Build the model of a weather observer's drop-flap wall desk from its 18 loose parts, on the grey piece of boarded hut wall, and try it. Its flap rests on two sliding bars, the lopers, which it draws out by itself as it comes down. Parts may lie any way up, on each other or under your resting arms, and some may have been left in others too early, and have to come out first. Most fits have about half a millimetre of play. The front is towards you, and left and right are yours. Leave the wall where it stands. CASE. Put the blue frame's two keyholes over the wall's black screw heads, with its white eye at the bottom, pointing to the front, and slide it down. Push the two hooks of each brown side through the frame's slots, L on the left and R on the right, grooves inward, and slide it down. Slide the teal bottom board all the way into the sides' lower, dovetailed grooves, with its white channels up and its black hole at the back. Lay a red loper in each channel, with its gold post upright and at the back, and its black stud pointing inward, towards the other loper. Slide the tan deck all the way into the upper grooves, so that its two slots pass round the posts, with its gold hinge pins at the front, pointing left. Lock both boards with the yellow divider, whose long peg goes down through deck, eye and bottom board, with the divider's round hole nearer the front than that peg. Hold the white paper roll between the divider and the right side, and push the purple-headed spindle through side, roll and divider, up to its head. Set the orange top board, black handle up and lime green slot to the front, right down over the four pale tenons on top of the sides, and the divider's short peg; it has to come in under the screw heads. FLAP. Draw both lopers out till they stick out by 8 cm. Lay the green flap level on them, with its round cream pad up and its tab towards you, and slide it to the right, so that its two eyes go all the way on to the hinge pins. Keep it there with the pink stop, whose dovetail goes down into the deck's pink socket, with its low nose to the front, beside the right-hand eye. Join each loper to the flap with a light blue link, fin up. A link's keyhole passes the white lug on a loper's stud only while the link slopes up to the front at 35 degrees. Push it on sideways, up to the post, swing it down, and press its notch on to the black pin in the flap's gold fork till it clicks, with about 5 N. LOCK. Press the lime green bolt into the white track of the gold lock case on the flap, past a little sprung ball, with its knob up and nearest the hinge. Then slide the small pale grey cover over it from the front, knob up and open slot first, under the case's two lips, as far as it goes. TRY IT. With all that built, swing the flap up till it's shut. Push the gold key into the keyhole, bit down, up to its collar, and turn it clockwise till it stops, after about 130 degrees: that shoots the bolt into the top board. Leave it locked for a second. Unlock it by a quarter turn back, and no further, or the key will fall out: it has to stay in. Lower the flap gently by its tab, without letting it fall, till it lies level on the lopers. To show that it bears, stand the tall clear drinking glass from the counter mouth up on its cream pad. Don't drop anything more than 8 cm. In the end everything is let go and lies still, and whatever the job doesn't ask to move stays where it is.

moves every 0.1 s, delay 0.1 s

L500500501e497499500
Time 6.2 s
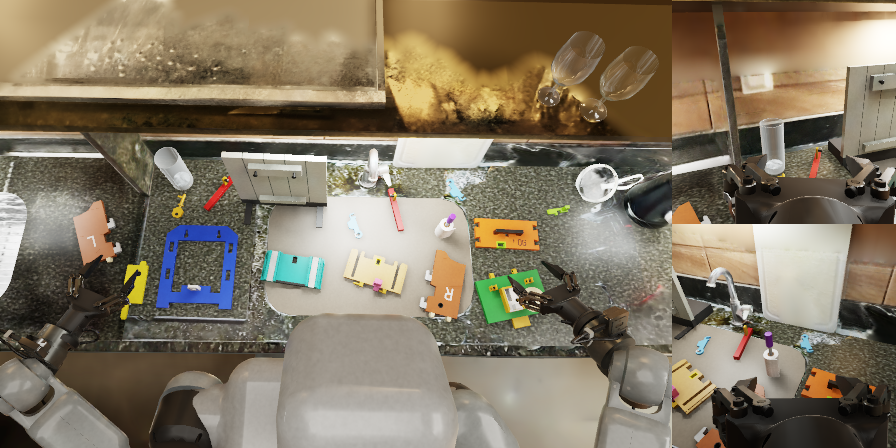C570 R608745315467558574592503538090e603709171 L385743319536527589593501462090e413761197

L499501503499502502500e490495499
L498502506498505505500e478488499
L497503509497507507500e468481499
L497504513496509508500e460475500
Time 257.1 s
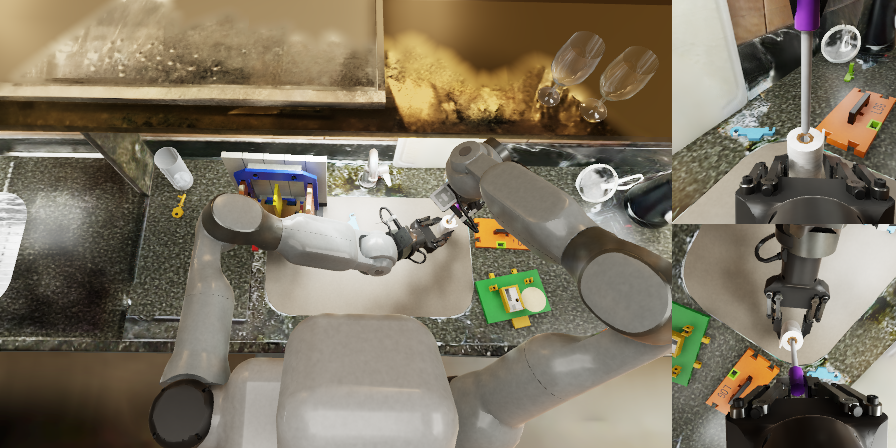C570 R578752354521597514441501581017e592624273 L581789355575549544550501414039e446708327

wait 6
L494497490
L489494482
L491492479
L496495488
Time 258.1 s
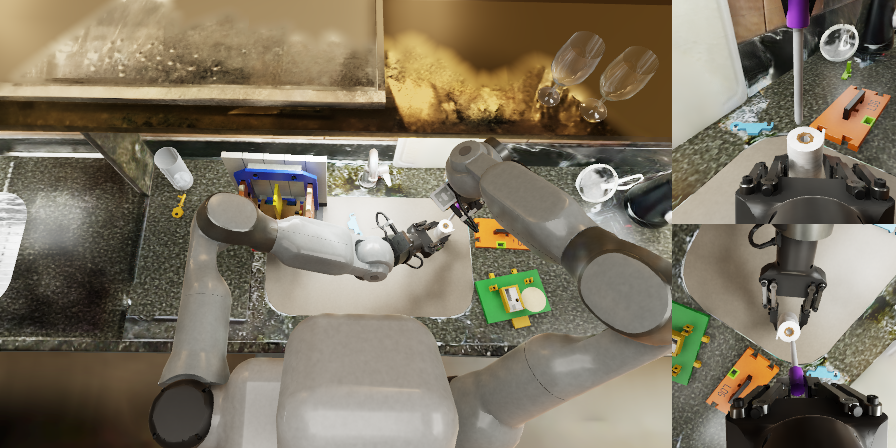C570 R578752354521597514441501581017e592624273 L578788350574550545551501414039e444708327

L496496491
L494496491
L495496490
L496497491
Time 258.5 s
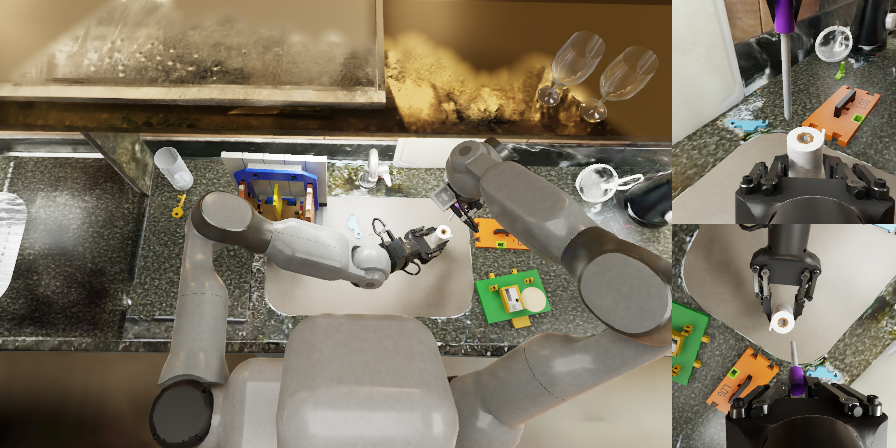C570 R578752354521597514441501581017e592624273 L576786346575550544551500414039e442707327

L496498494
L497498495
L498498496
L498498497
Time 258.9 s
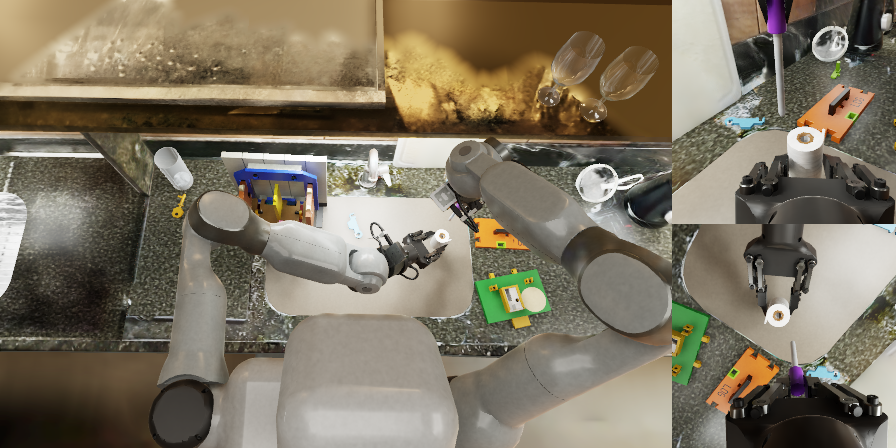C570 R578752354521597514441501581017e592624273 L575785343575550544551500414039e441706327

L497498497
L497498497
L499499498
hold
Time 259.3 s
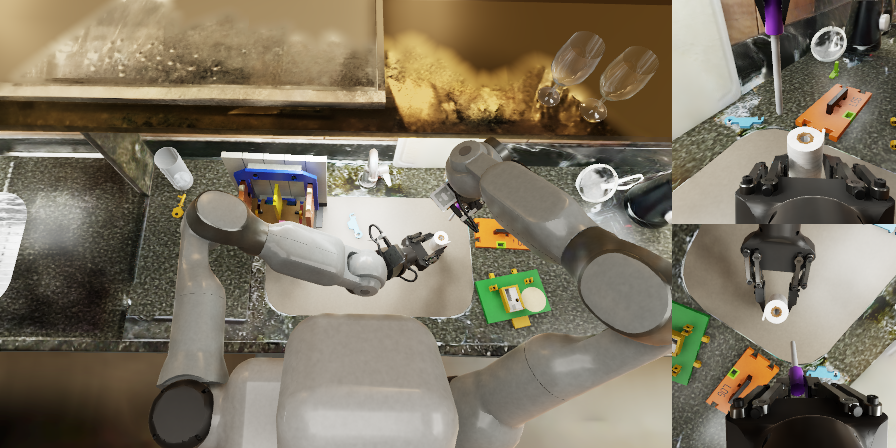C570 R578752354521597514441501581017e592624273 L574785342575550544551500414039e440706327

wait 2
Le500499500
L499498502502501500490e499498500
L499495504504502500490e498496500
L498493506506502500490e497495501
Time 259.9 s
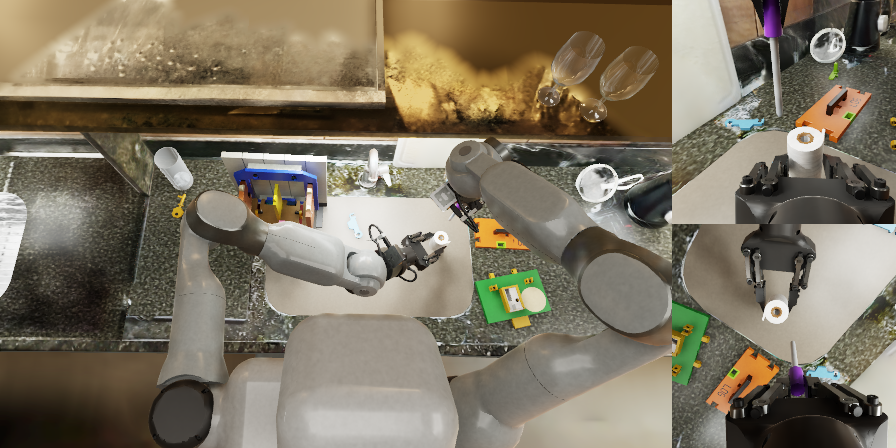C570 R578752354521597514441501581017e592624273 L574784343575549545550502413039e440705328

L497490506507503500490e496493501
L495489507508504500490e494491501
L495486509510505500490e493489501
L495485509511506501490e492488501
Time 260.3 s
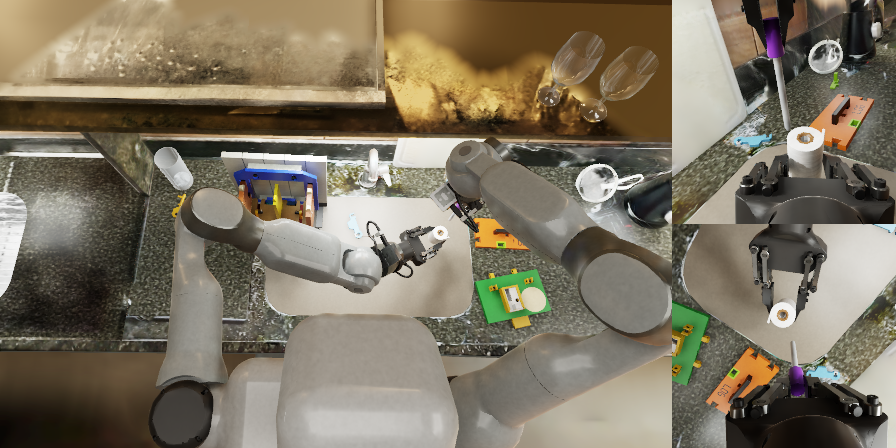C570 R578752354521597514441501581017e592624273 L573779346577543546545513412039e438702328

L494483508513507501490e491486501
L493481508514507501490e491485500
L492481507514508501490e490484500
L492479506516509501490e489482499
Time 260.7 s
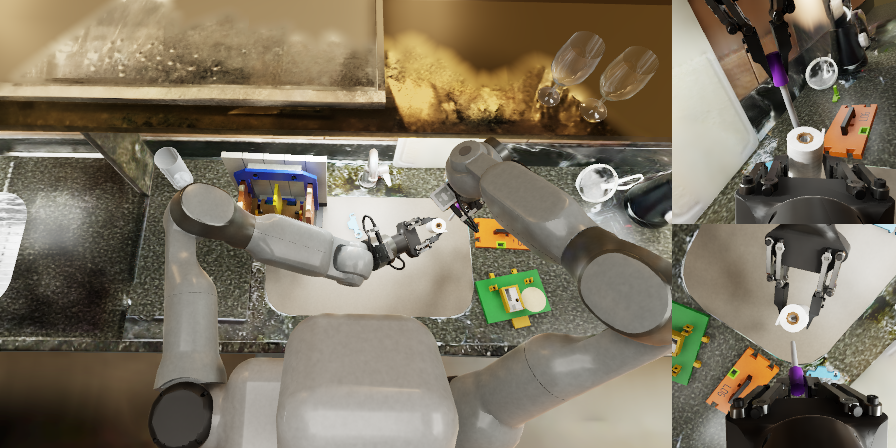C570 R578752354521597514441501581017e592624273 L570772349582535546536531412039e434696328

L490479505517509502490e488481499
L490478502517510503490e487480498
L489478500518511503490e486479497
L487479499519511504490e486478496
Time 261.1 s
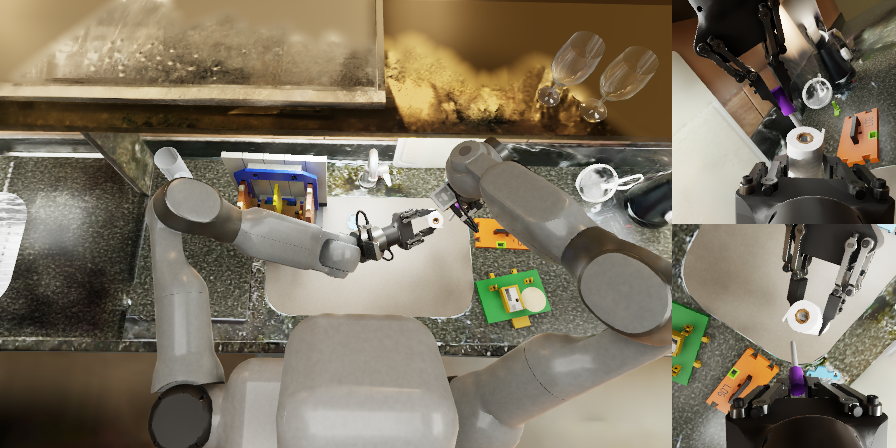C570 R578752354521597514441501581017e592624273 L567762351587526541522554419039e429689327

L486480496520511504490e486478495
L485480494520512504490e486477494
L484483493520512505490e485476493
L483484492521512506490e484476492
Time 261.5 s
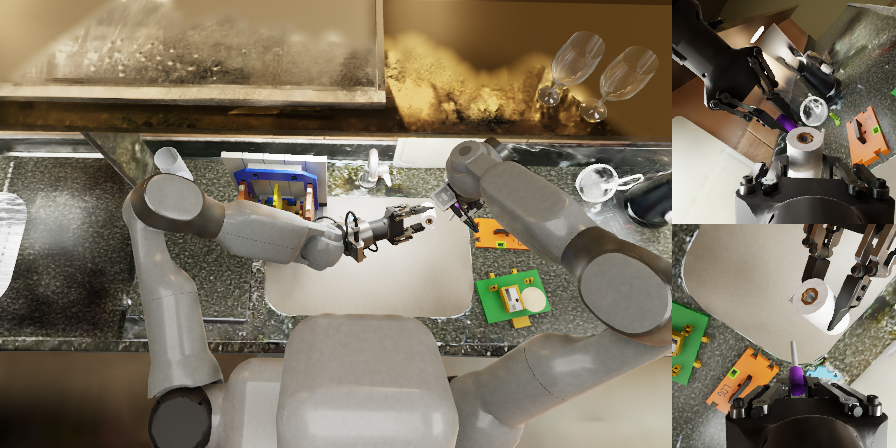C570 R578752354521597514441501581017e592624273 L561753349593520532505577437039e423679325

L481487488521513507490e483476491
L479489488521513508490e483476489
L477491488521513508490e483476488
L476493487521513508490e483476487
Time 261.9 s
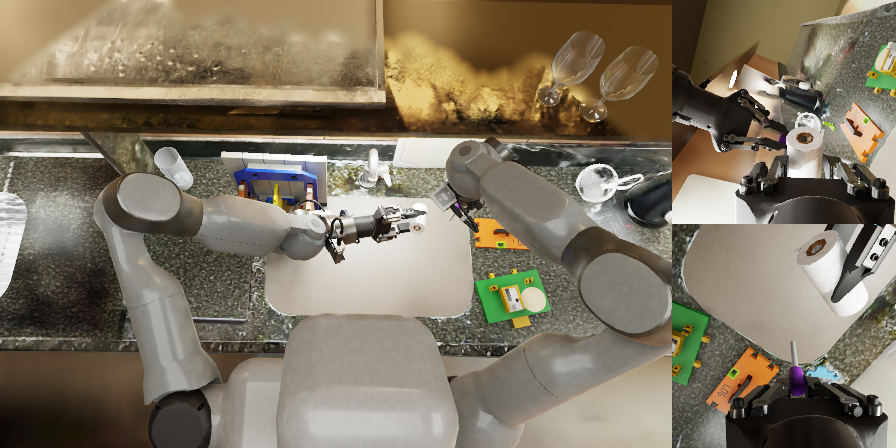C570 R578752354521597514441501581017e592624273 L552747343596522518484594470039e416668320

L474497486521513509490e483477486
L472499486521514509490e483478485
L470500487521513509490e483478483
L469502488521512510490e483479482
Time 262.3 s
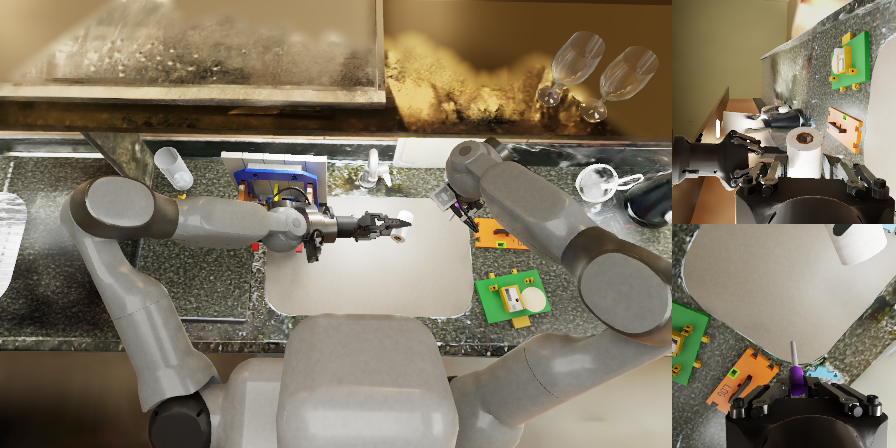C570 R578752354521597514441501581017e592624273 L543746338595530508470595501039e410660315

L468503488521513511490e483480481
L467504491520513510490e483481480
L466505493520512510490e484483480
L466507493520511511490e484484479
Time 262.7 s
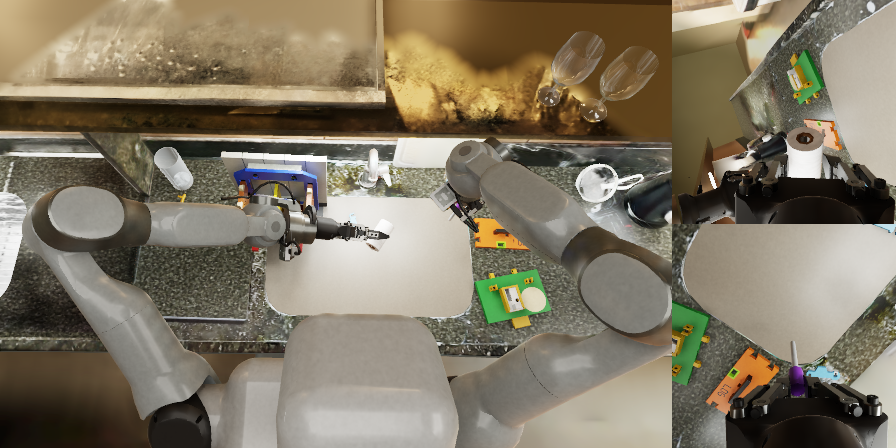C570 R578752354521597514441501581017e592624273 L529748333590543500460584537039e403652307

L466506494520511511490e484485478
L465506496520511510490e484486478
L465506498520511510490e485487478
L466506500519510510490e485489478
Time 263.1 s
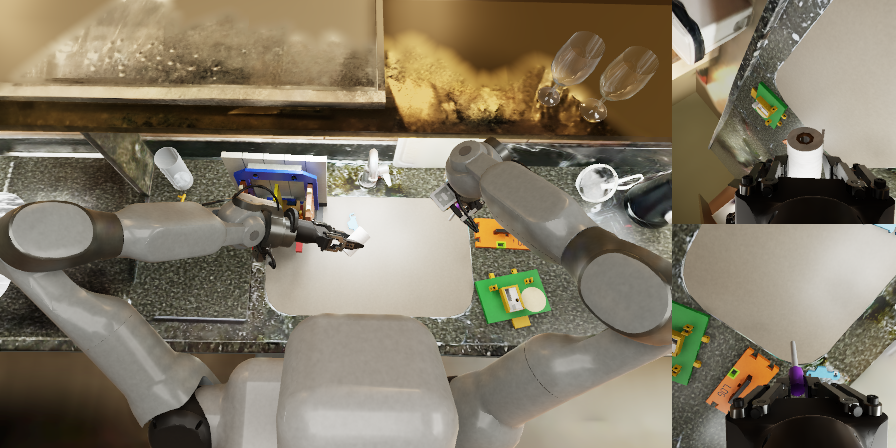C570 R578752354521597514441501581017e592624273 L515751330582557500457561567039e396646298

L467504501519510510490e485490478
L468503502518510510490e486491478
L470502503518509510490e487493478
L471502505518509509490e487494479
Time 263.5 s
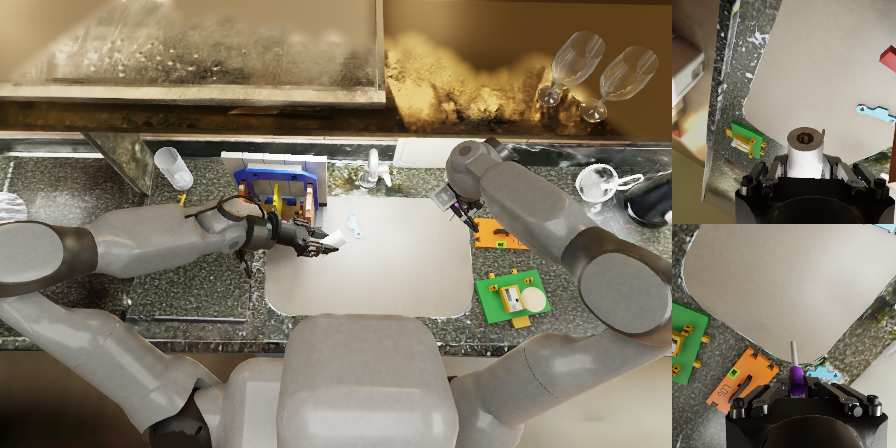C570 R578752354521597514441501581017e592624273 L501753331572569506463532587039e390642289

L473501504517509508490e488496479
L474499507516508508490e488497480
L477498506516508508490e489497480
L479497507516508508490e489498481
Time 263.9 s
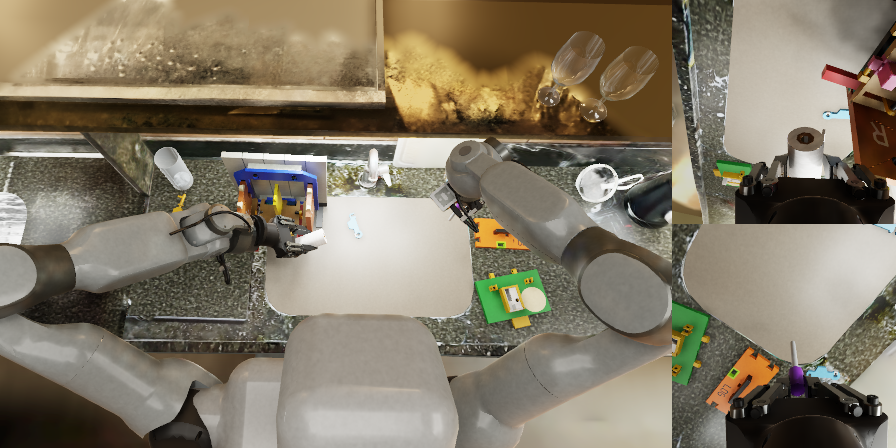C570 R578752354521597514441501581017e592624273 L489753333564575515473504596039e385640280

L481497506514507507490e490499482
L482496507514507506490e490500483
L484495507514507506490e491500483
L487494506512506505490e492501485
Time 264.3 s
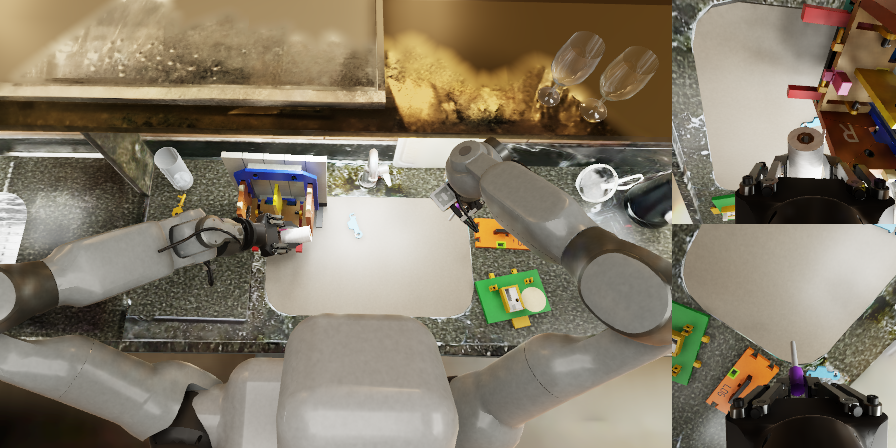C570 R578752354521597514441501581017e592624273 L481752336558578524486480597039e381640273

L488494506511506505490e492501486
L489494506511505505490e493502487
L491494506510504504490e494502488
L493495504509504503490e495502490
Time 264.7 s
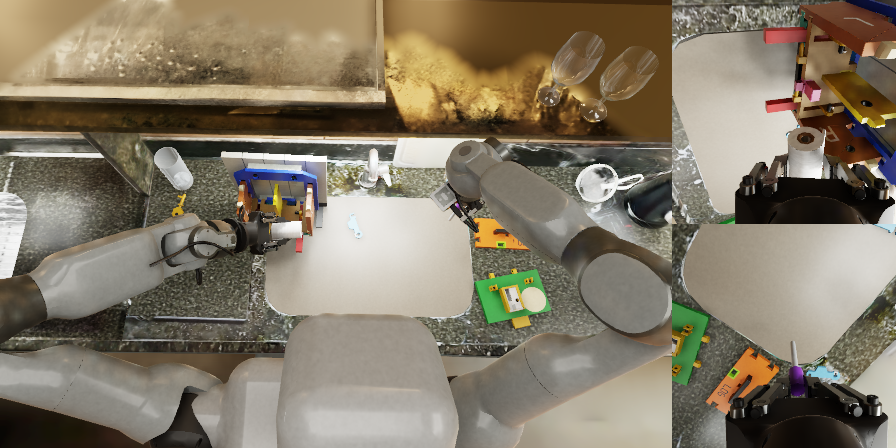C570 R578752354521597514441501581017e592624273 L476749339554578533496463593039e378641267

L494495504508504503490e495502491
L496495503507504503490e496502492
L497496503506503502490e497501494
L497497502504502501490e497501495
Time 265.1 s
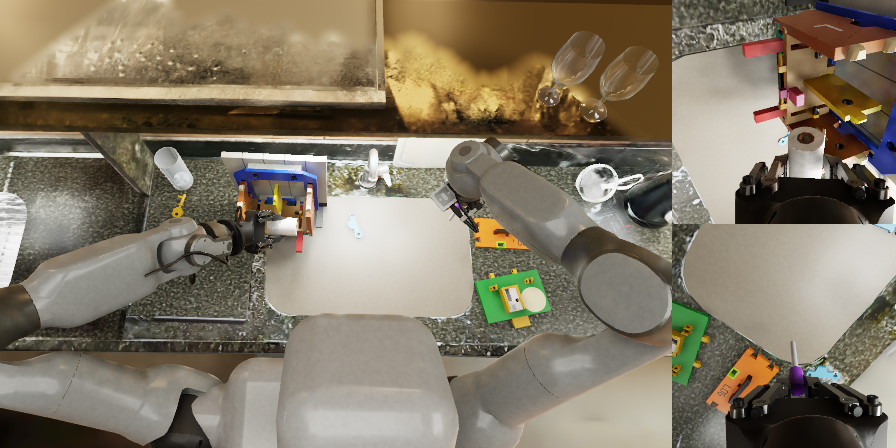C570 R578752354521597514441501581017e592624273 L474747341552576538504453588039e376641264

L498497501503501501490e498501496
L499498500e499501497
Le499500499
hold
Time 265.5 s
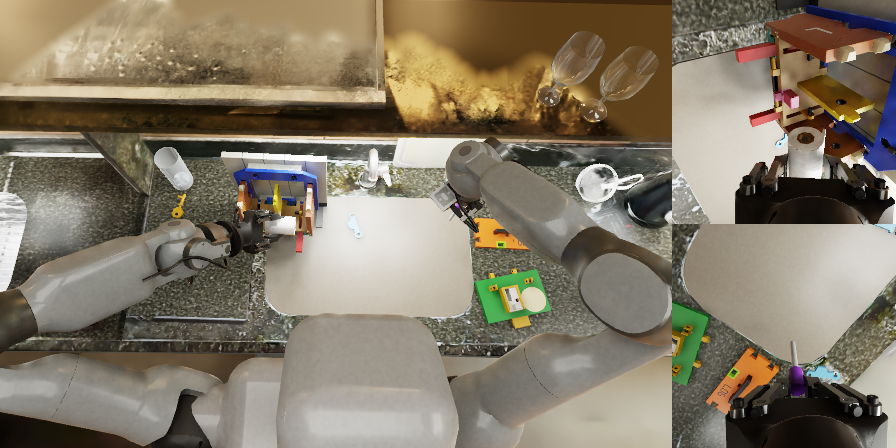C570 R578752354521597514441501581017e592624273 L473747341552576540506450586039e376642263

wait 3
L506507505
L510513508
L510515507
L508512506
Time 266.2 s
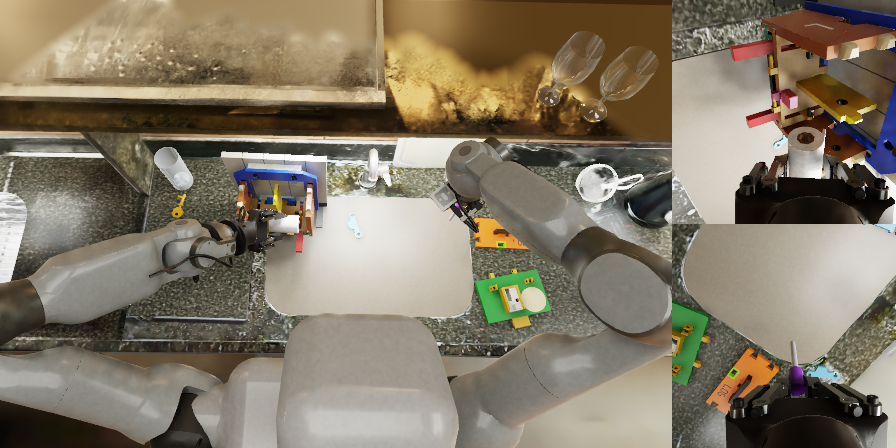C570 R578752354521597514441501581017e592624273 L475750343552575541505450586039e377642268

L506509505
L505507504
L505506503
L503505502
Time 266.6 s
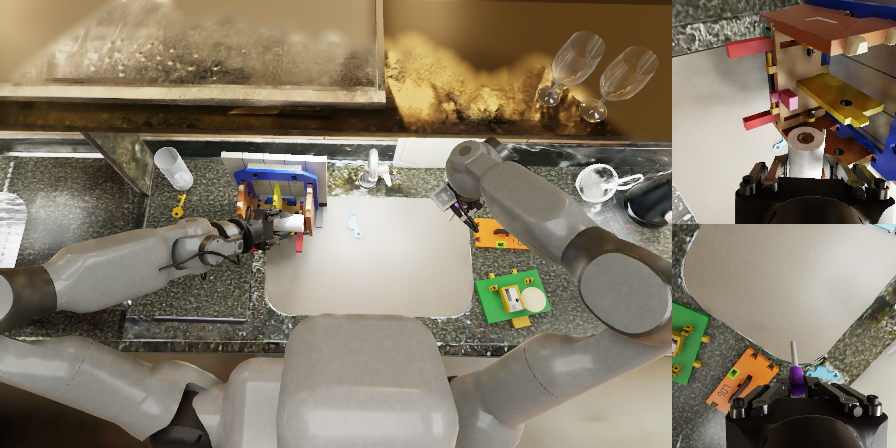C570 R578752354521597514441501581017e592624273 L478753345552575541506450586039e379643274

L502503504
L501501505
L501500506
L501501505
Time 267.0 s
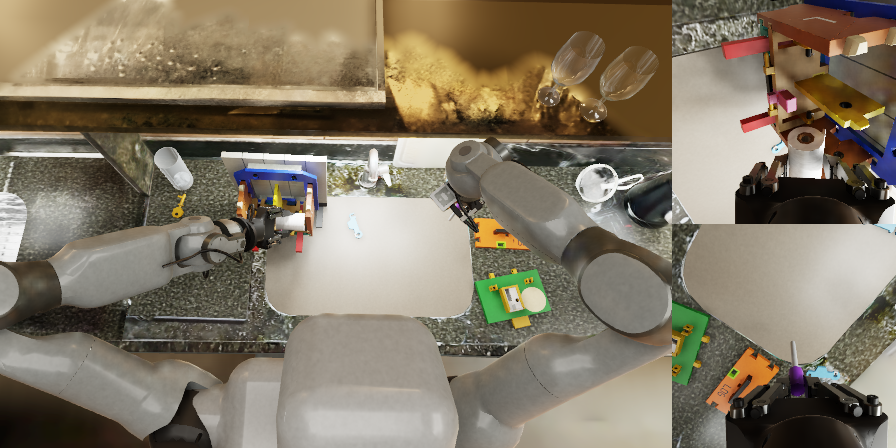C570 R578752354521597514441501581017e592624273 L478754346552575541505450586039e380643276

L501501504
L501501502
hold
hold
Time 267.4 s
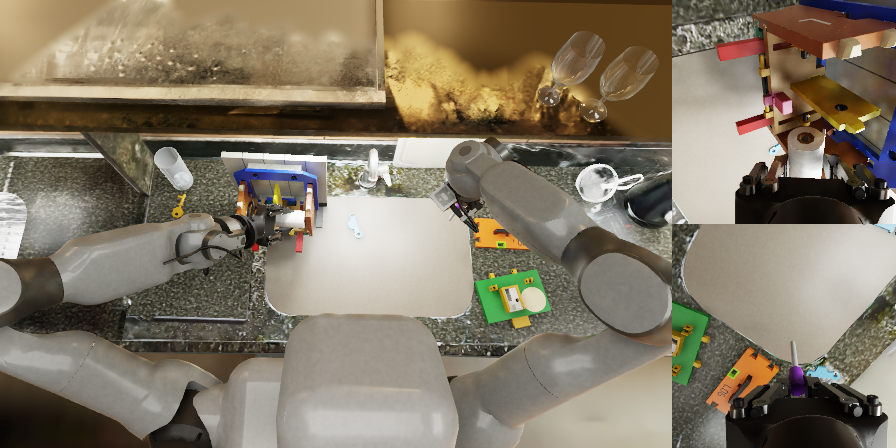C570 R578752354521597514441501581017e592624273 L478754347552575541505450586039e381643277

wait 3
R494503500502501502490
R489505501504501503490
R486507499505501504490
R485508499505502504490
R485508498504502504490
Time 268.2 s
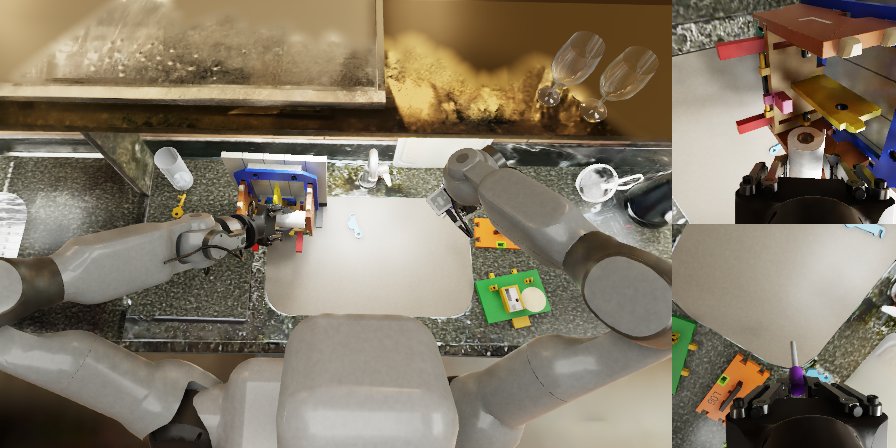C570 R574753355518596520443494582017e593624273 L478754347552575540506450586039e381643277

R485507498504501504490
R490506498503501503490
R490506498502501503490
R487506499502502503490
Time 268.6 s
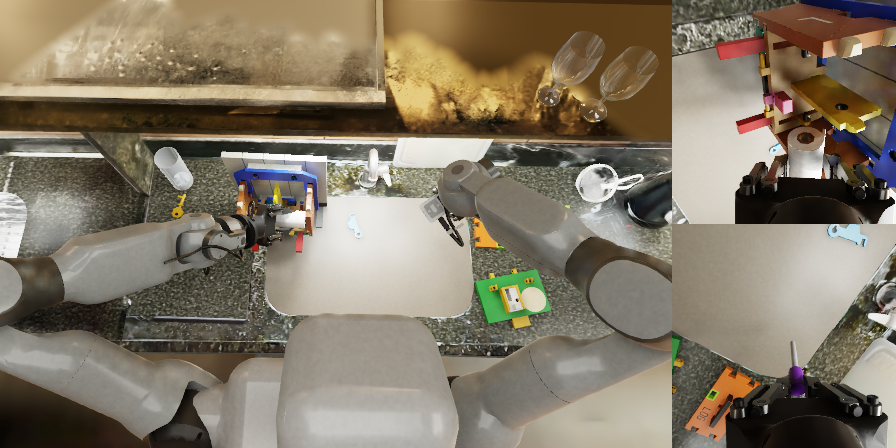C570 R569755355514596525445487583017e595625272 L478754347552575540506450586039e381643277

R485508498502503504490
R485508497502502504490
R486508497502502504490
R485508498502502504490
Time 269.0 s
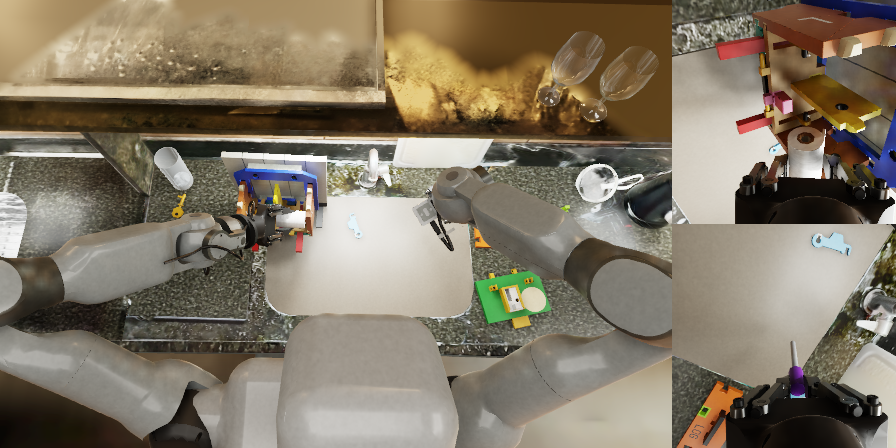C570 R564757355511595528449481584017e596626273 L478754347552575540506450586039e381643277

R485509498502502504490
R487508497502502503490
R488507496500502504490
R486507496499503505490
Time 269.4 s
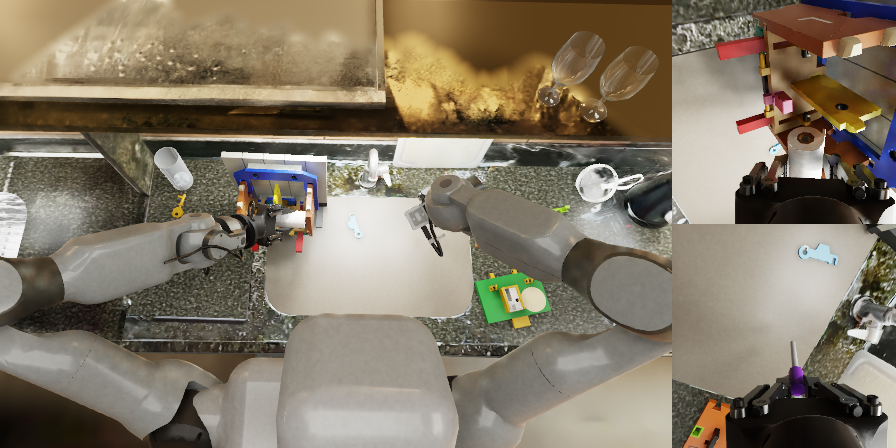C570 R559760355507595531453476585017e597628275 L478754347552575540506450586039e381643277

R486507498500503505490
R485507498500503505490
R485508497499503505490
R486508497499503505490
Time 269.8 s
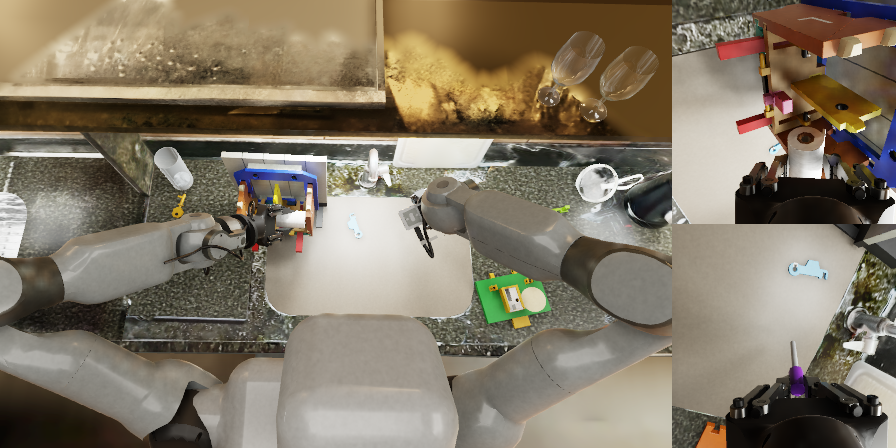C570 R553762354502595530459473587017e598630277 L478754347552575540506450586039e381643277

R486507497499503505490
R491505498500502503490
R491504498499502503490
R487505496497503505490e499502505
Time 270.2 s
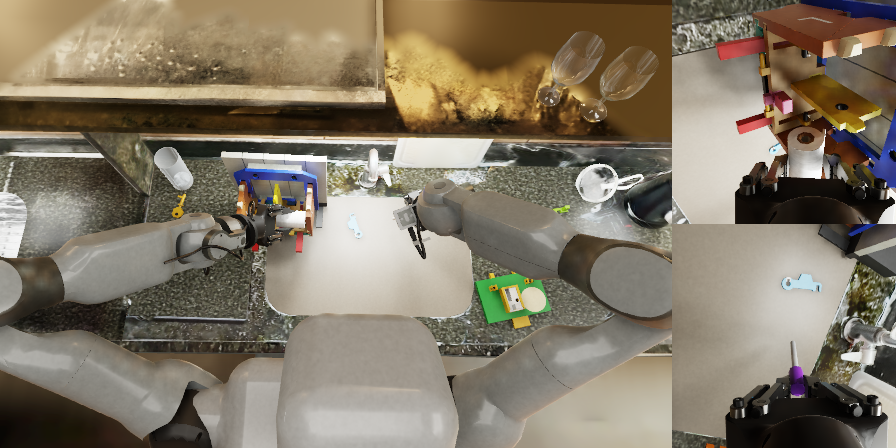C570 R548764354498596529463472589017e599632279 L478754347552575540506450586039e381643277

R486506498497504506490e499503506
R487506499498504506490
R486506498498503506490
R491504499498502504490
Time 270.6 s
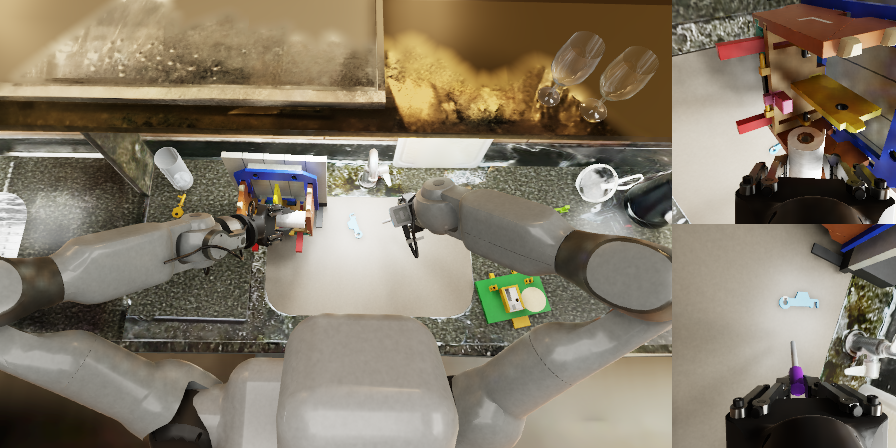C570 R543766352491596526470473592017e600634281 L478754347552575540506450586039e381643277

R491503499498503506490
R487503498497504508490
R486504498496504509490e506509503
R487504499496504508490
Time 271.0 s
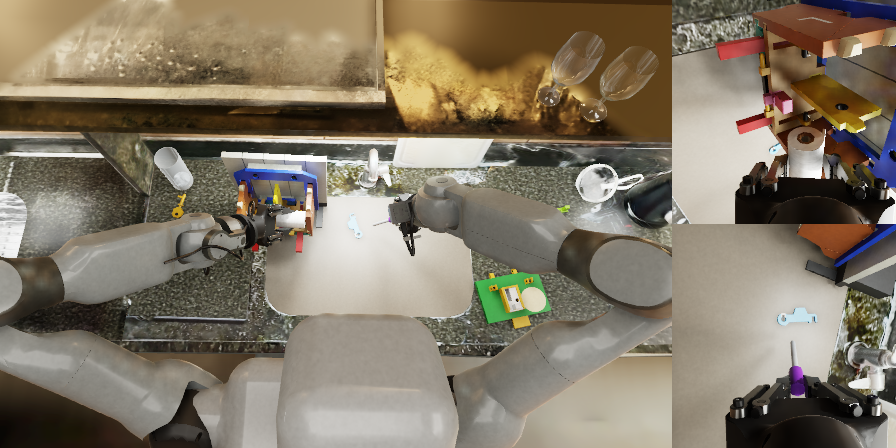C570 R538767351483596522477474594017e602637282 L478754347552575540506450586039e381643277

R488503500496504509490
R485502499496504512490
R487502499496505512490
R487501499496505513490
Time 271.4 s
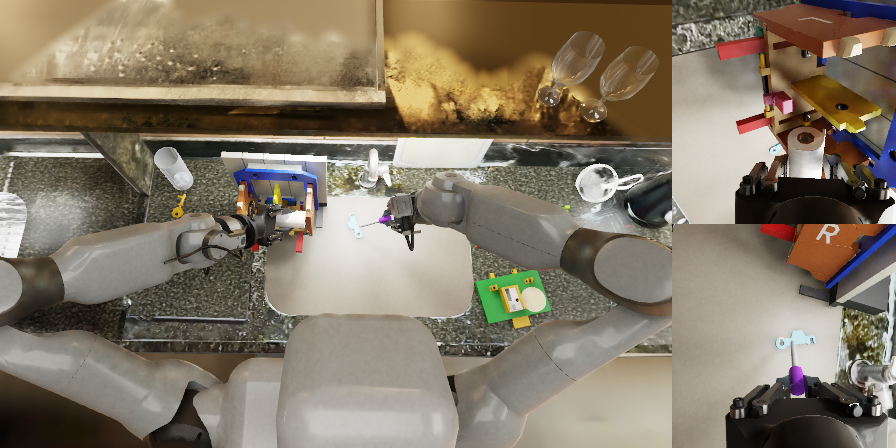C570 R532768351471594518485477596017e606641283 L478754347552575540506450586039e381643277

R486500499496505515490
R490500500497504512490
R491499501497503514490
R487496501498503518490
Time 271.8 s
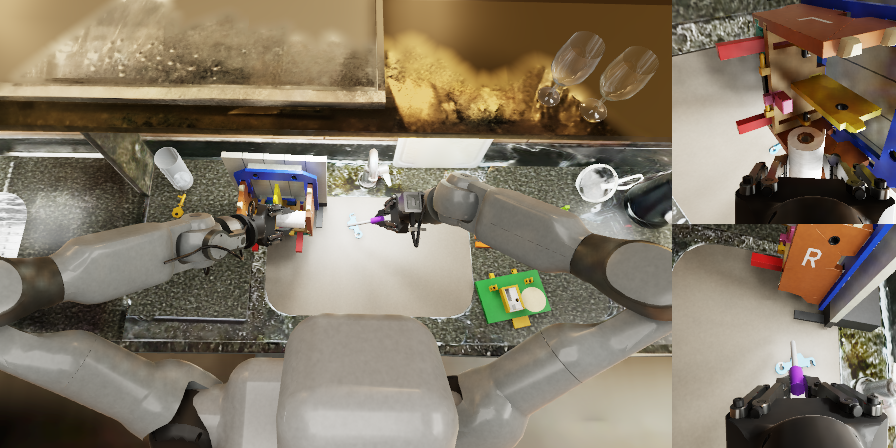C570 R526767351454588515494480598017e612648282 L478754347552575540506450586039e381643277

R490495503499504519490
R491494504499503520490
R493493506501501520490
R495494506502500519490
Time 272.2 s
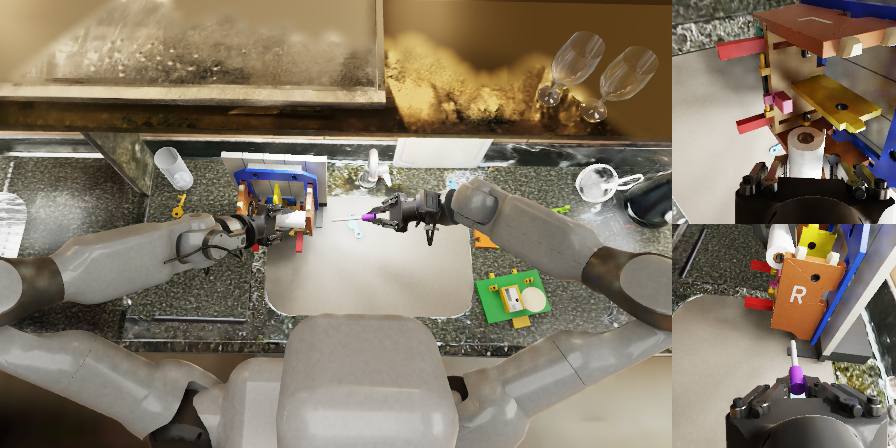C570 R521764352432572515501480598017e620658279 L478754347552575540506450586039e381643277

R496494506502499519490
R497494507502499519490
R498494508502498518490
R498494507502496518490
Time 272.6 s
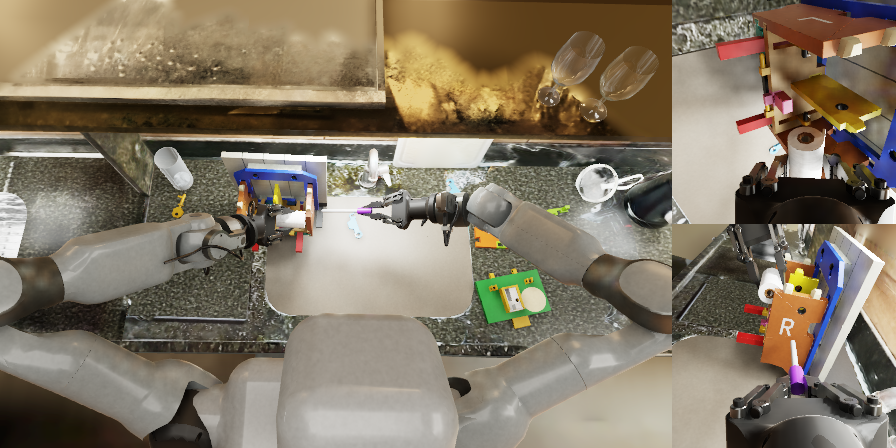C570 R517759354414549515504477597017e624669279 L478754347552575540506450586039e381643277

R499495508503495517490
R499497508503495516490
R497501505501497509490e501527507
R496506502e505522497
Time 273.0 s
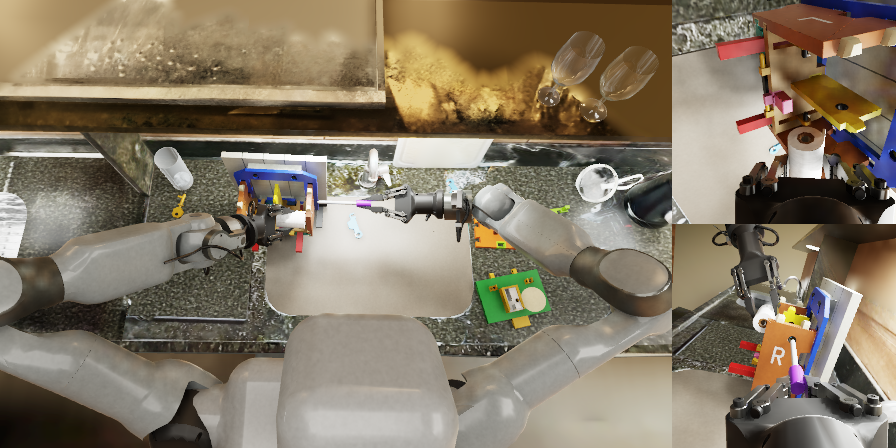C570 R516755357404526510503473596017e624677284 L478754347552575540506450586039e381643277

R496500501
R497500501
R497501500
R498501499e504510495
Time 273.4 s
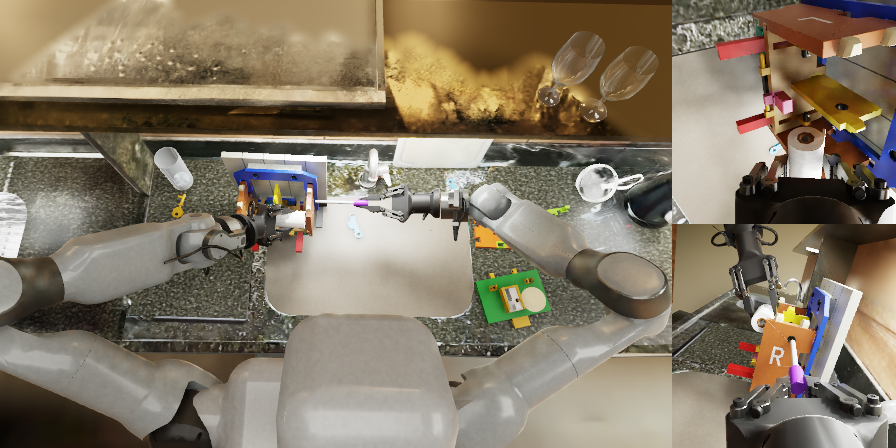C570 R515755358404525510503473596017e625682284 L478754347552575540506450586039e381643277

R498501499e504510495
hold
hold
hold
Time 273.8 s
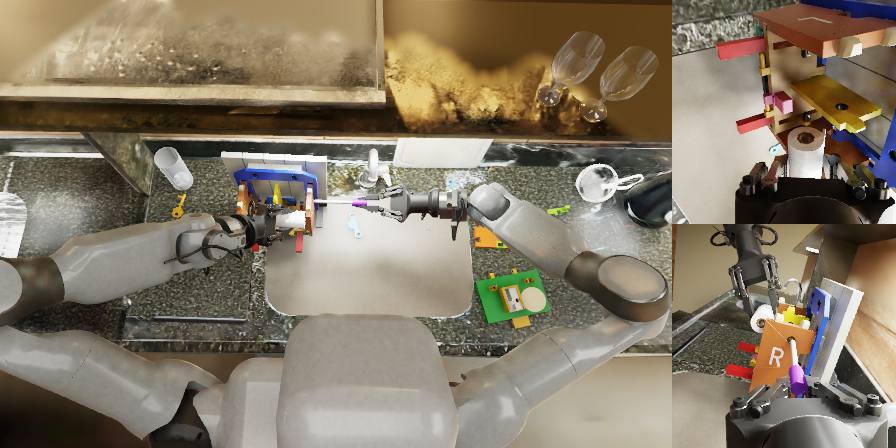C570 R514755358404525510503474596017e625684283 L478754347552575540506450586039e381643277

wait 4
R499500498 L500501505
R498499497499501500490 L500503509
R499499498 L500502507
Re504509493 L500501507
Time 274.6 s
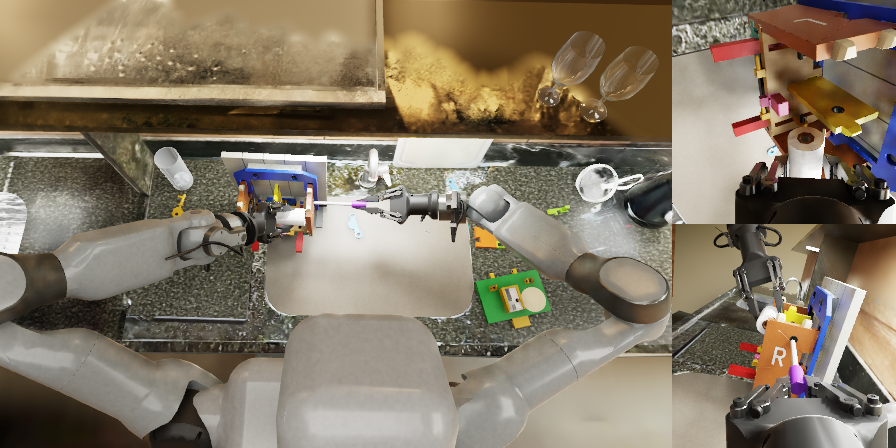C570 R514755357404525510503475597017e626685282 L478755349552575540506450586039e382643279

Re504511494 L501501509
L500501507
L500502506
L500502507
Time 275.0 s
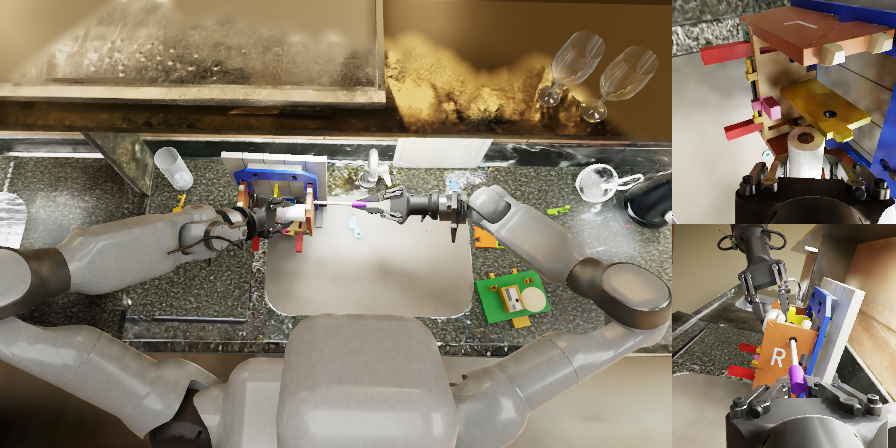C570 R514755357404525510504475597017e627687280 L478756352552575540506450586039e383643281

Re502508496 L500501507
Re503510495 L500501507
L501501506
L500501506
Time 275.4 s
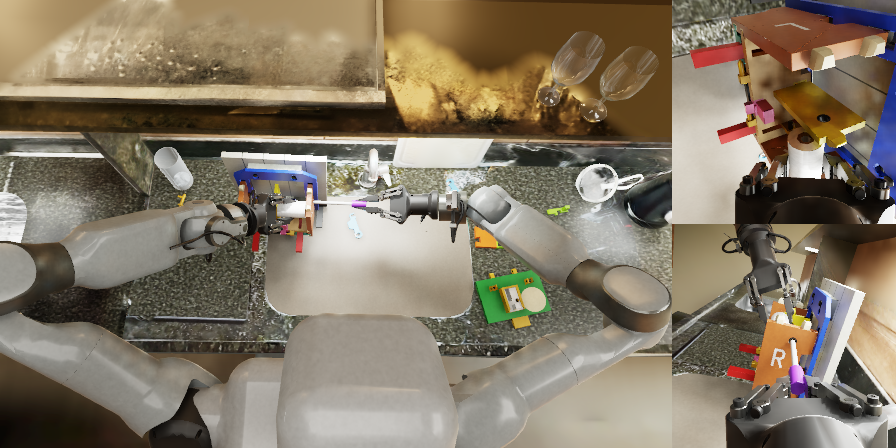C570 R514755357404525510504474597017e628689280 L478756355552575540506450586039e384644282

L500501505
L500501504
L501501504
Re502509496 L501501505
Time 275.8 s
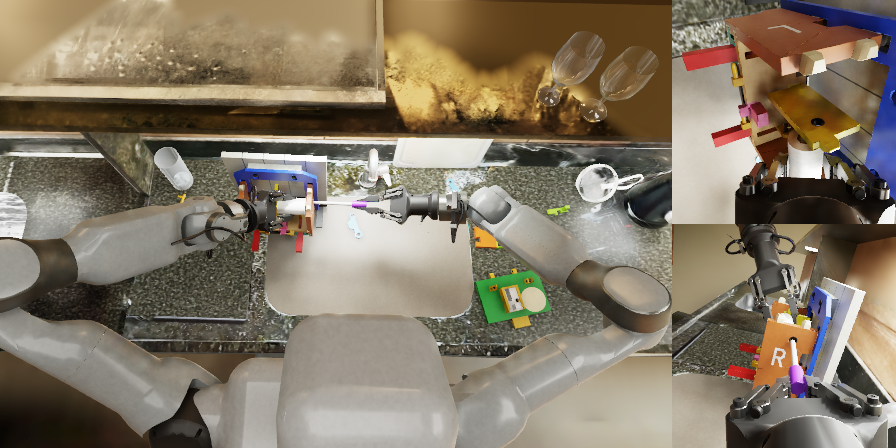C570 R514755357404525510504475597017e628689279 L478757357552575540506450586039e384644284

Re502510495 L500501505
L500501504
L500501504
L501501504
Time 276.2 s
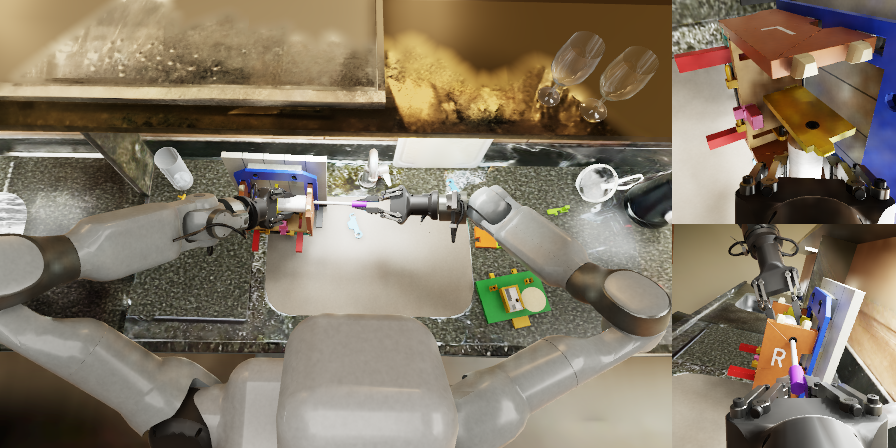C570 R514755357404525510504475597017e628691278 L478757359552575540506450586039e385644285

L501501505
L500501505
L500501504
Re501507497 L500500502
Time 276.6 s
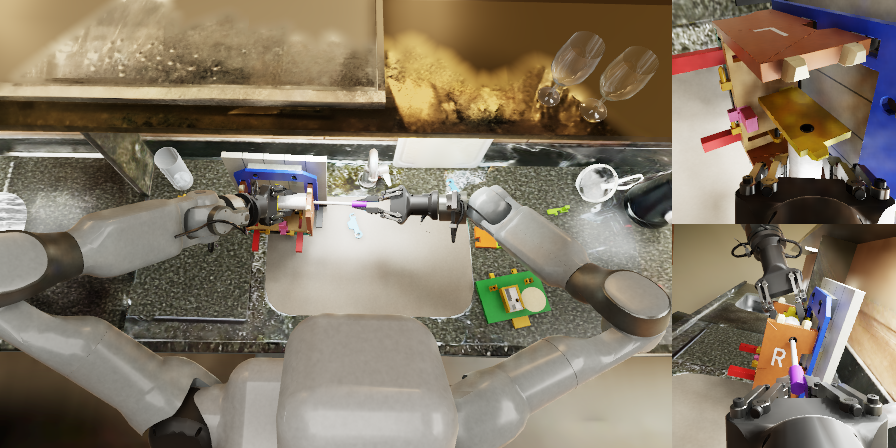C570 R514755357404525510504474597017e629692278 L479757360552575540506450586039e386645286

Re501506497
hold
hold
hold
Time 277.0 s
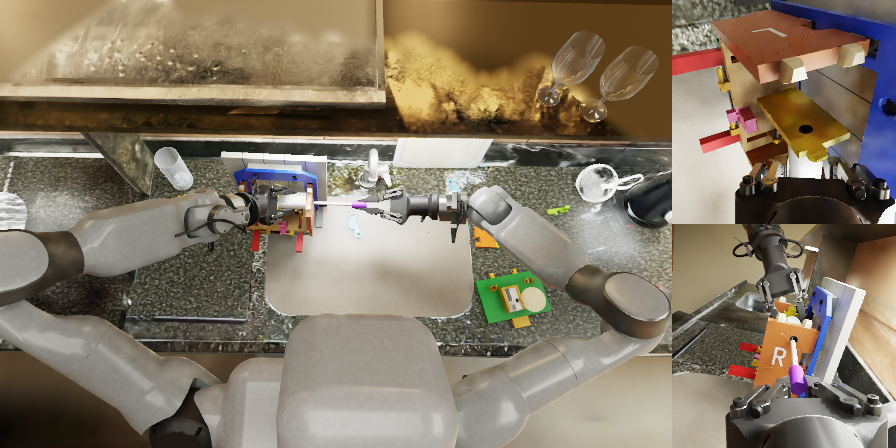C570 R514755357404525510504475597017e629693278 L479757361552576540506450586039e386645286

hold
hold
hold
hold
hold
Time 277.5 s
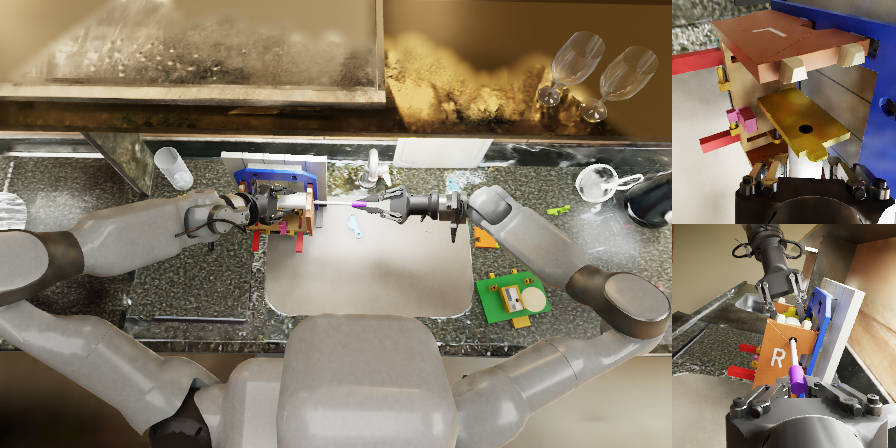C570 R514755357404525510504475597017e629693278 L479757361552576540506450586039e386645286

R499500501
hold
R498499501
R498499501501500500490
R497499501
R496499501
R495499500
R495500500e500507500
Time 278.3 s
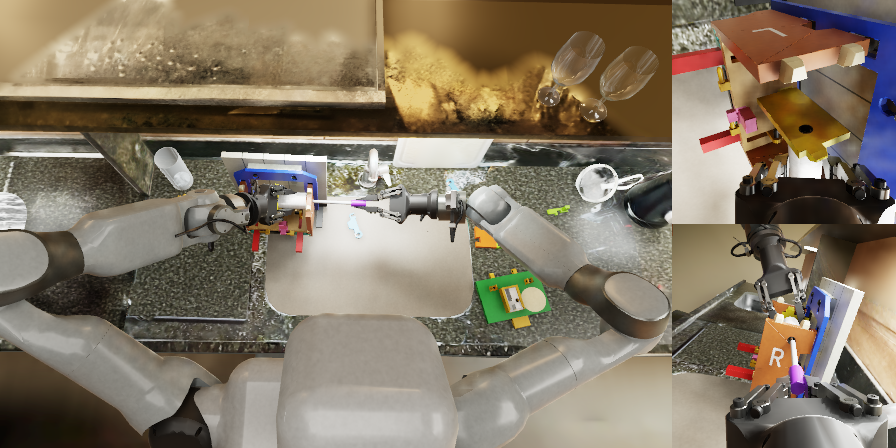C570 R513755357404525511504474596017e629693278 L479757361552575540506450586039e386645286

R496500500e500508500
R497499500
R497499500
R496499500
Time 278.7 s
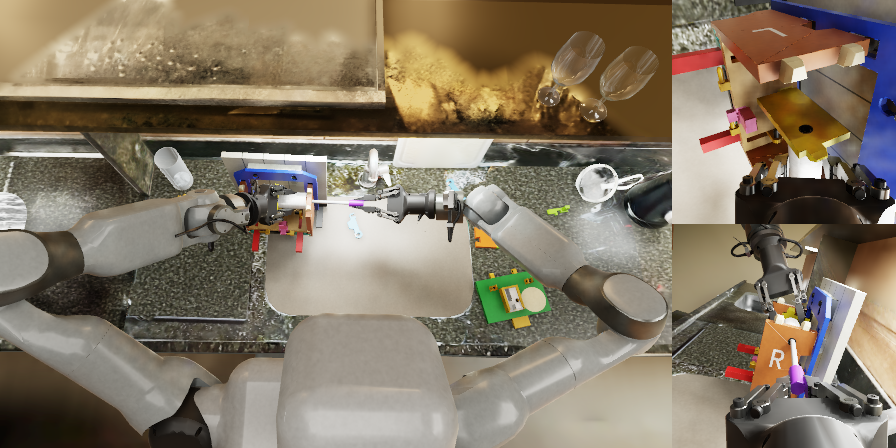C570 R512755357404525511504474596017e629695278 L479757361552575540506450586039e386645286

R496499500
R496499500
R496499501
R495499501
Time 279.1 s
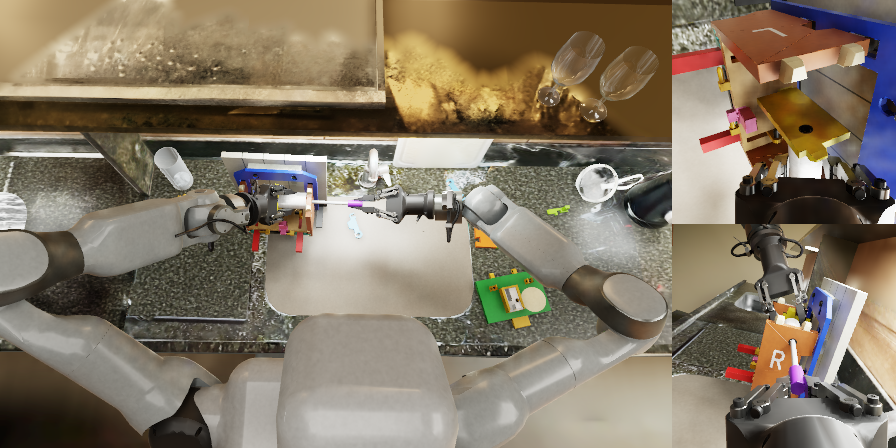C570 R511755357404525511504474596017e629695278 L479757361552575540506450586039e386645286

R495499501
R496499501
R496499501e500506500
R495499501e500506500
